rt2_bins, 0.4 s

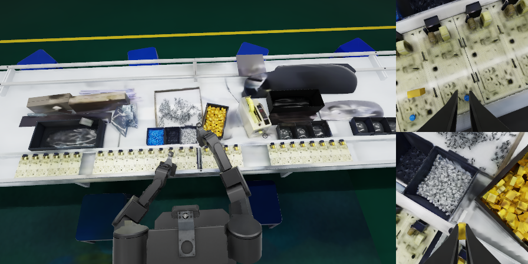R 568 -92 132, 46 26 -85, 49 -87 0, 8. L 410 103 88, 47 -19 -86, -35 -94 1, 15. Camera 37 -40 1329, 43 -2 -90, -6 -100 0

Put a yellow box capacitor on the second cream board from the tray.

0 106 157 126 134 122 153 255 160 142 136 127 130 135 219
